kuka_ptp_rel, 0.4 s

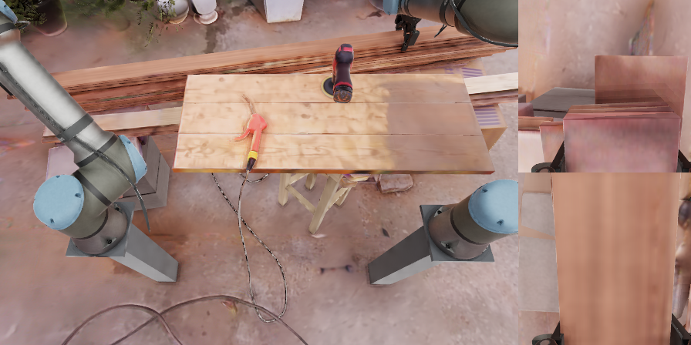R joints -80 -141 -70 -59 91 91, 776 -492 674, -1 0 -100, -99 -16 1, 76. L joints -40 -131 -87 -54 89 -50, 542 931 672, -1 -1 -100, 99 17 -1, 76. Camera -267 23 1595, 45 3 -89, 2 -100 -2

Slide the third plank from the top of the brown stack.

R: PTP_REL {A1 1.82, A2 0.54, A3 -1.05, A4 0.55, A5 -0.01, A6 2.35}
R: GRIP(63.2)
L: PTP_REL {A1 0.81, A2 -2.61, A3 4.94, A4 -2.32, A5 0.06, A6 1.33}
L: GRIP(63.6)
